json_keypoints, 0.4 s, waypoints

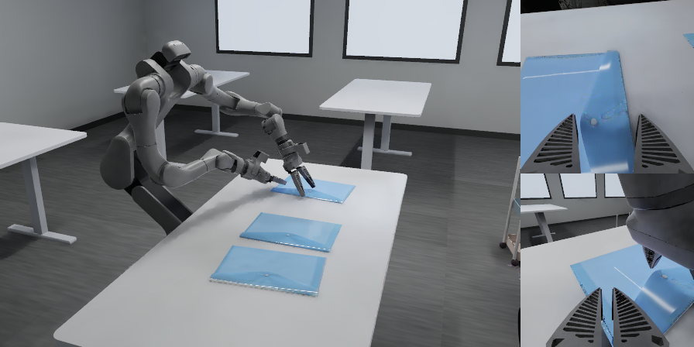R 354 355 25, 53 71 -47, 80 -60 0, 17. L 490 304 24, 53 -7 -85, -16 -99 -1, 102. Camera 982 -1666 838, -32 88 -34, 94 34 0
{"right": {"points": [290.6, 269.7, 81.4, 338.9, 365.9, 25.2, 368.9, 343.5, 25.1]}, "left": {"points": [427.0, 313.2, 125.3, 480.4, 244.3, 22.8, 499.7, 364.4, 24.4]}}

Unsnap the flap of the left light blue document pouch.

{"right": {"points": [290.7, 269.2, 74.4, 338.7, 365.5, 17.9, 369.3, 342.6, 17.8]}, "left": {"points": [428.2, 314.3, 119.3, 482.1, 245.2, 16.9, 501.1, 366.5, 18.7]}}
